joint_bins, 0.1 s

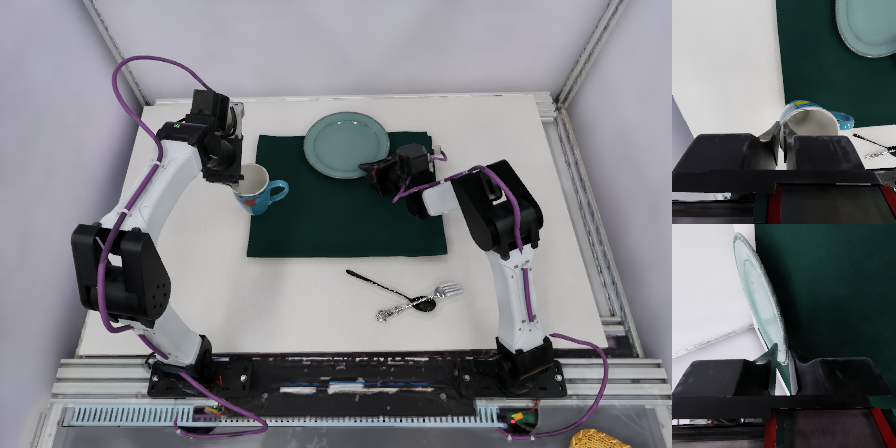R joints 23 130 69 32 -4 87, 502 -36 28, 76 42 -50, -44 -23 -87, 17. L joints -9 95 82 -48 -3 -4, 379 250 167, 47 -3 -88, -7 -100 0, 6. Camera -168 6 957, 48 3 -87, 0 -100 -3

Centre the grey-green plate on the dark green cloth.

128 128 128 129 128 128 0 128 128 128 128 128 128 0
